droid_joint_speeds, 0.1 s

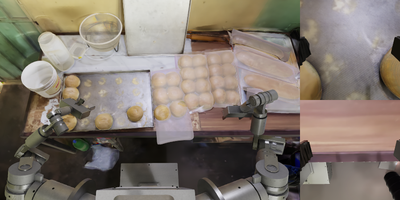R joints 132 -46 -87 -102 38 144 16, 419 -532 121, 2 -1 -100, 0 -100 1, 96. L joints 59 47 -55 -118 -35 87 -28, 518 396 111, 50 -31 -81, -52 -85 0, 90. Camera 48 -18 1317, 38 0 -92, 0 -100 0

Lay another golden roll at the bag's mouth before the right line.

[0.00, 0.00, 0.00, 0.00, 0.00, 0.00, 0.00, 0.00, 0.41, -0.36, -0.70, 0.30, -0.58, -0.39, 0.80, 0.08]
